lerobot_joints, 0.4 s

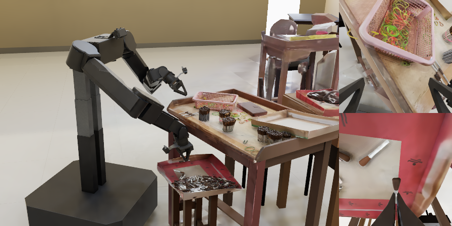R joints -64 18 111 -69 96 16 -43, 474 -72 -180, 15 13 -98, -67 74 -1, 2. L joints 17 -36 -43 136 22 80 -67, 368 224 65, 78 -3 -63, 27 -89 37, 99. Camera 998 -1725 695, -33 88 -34, 94 35 0
{"right_j1.pos": -63.6, "right_j2.pos": 18.3, "right_j3.pos": 110.5, "right_j4.pos": -69.1, "right_j5.pos": 95.7, "right_j6.pos": 15.8, "right_j7.pos": -42.5, "right_grip.pos": 2, "left_j1.pos": 16.8, "left_j2.pos": -36.2, "left_j3.pos": -43.4, "left_j4.pos": 135.7, "left_j5.pos": 21.8, "left_j6.pos": 80.3, "left_j7.pos": -67.3, "left_grip.pos": 99}

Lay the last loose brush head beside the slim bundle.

{"right_j1.pos": -63.9, "right_j2.pos": 18.5, "right_j3.pos": 110.3, "right_j4.pos": -69.6, "right_j5.pos": 95.6, "right_j6.pos": 15.6, "right_j7.pos": -42.4, "right_grip.pos": 0, "left_j1.pos": 16.8, "left_j2.pos": -36.2, "left_j3.pos": -43.4, "left_j4.pos": 135.7, "left_j5.pos": 21.8, "left_j6.pos": 80.3, "left_j7.pos": -67.3, "left_grip.pos": 99}
